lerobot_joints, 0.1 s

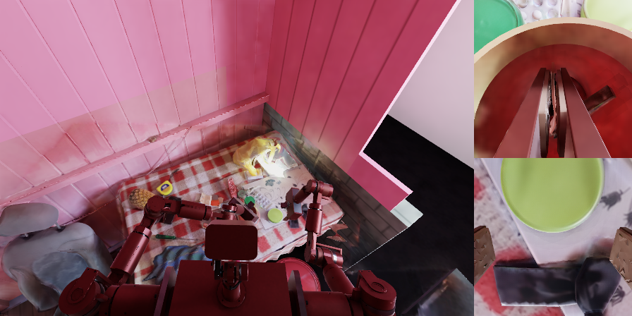R joints 152 -93 -75 -62 1 112 -95, 489 -262 59, 1 24 -97, 100 -3 0, 74. L joints -7 102 22 -76 -63 48 -58, 463 -71 101, 36 -35 -86, -70 -71 0, 2. Camera -80 -17 1224, 63 2 -78, 3 -100 0
{"right_j1.pos": 151.8, "right_j2.pos": -93.0, "right_j3.pos": -75.3, "right_j4.pos": -61.9, "right_j5.pos": 1.1, "right_j6.pos": 112.4, "right_j7.pos": -94.7, "right_grip.pos": 100, "left_j1.pos": -6.7, "left_j2.pos": 101.7, "left_j3.pos": 22.5, "left_j4.pos": -75.9, "left_j5.pos": -62.8, "left_j6.pos": 48.5, "left_j7.pos": -58.5, "left_grip.pos": 3}

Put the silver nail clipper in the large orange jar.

{"right_j1.pos": 151.8, "right_j2.pos": -93.0, "right_j3.pos": -75.3, "right_j4.pos": -61.9, "right_j5.pos": 1.0, "right_j6.pos": 112.4, "right_j7.pos": -94.7, "right_grip.pos": 100, "left_j1.pos": -6.7, "left_j2.pos": 101.7, "left_j3.pos": 22.5, "left_j4.pos": -75.9, "left_j5.pos": -62.8, "left_j6.pos": 48.4, "left_j7.pos": -58.5, "left_grip.pos": 24}
